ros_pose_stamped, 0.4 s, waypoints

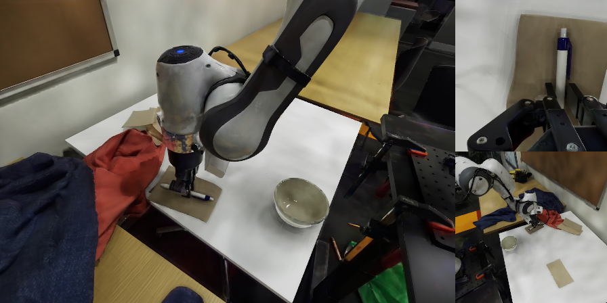R 638 137 25, 0 0 -100, -11 99 0, 21. Camera 453 450 508, 21 -70 -69, -93 -36 9
pose: {position: {x: 0.6382, y: 0.1370, z: 0.0249}, orientation: {x: 0.057, y: -0.998, z: 0.000, w: 0.002}}
gripper: {position: 0.0206}

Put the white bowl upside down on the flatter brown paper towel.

pose: {position: {x: 0.6146, y: 0.1254, z: 0.1052}, orientation: {x: 0.161, y: -0.986, z: -0.039, w: 0.025}}
gripper: {position: 0.0309}
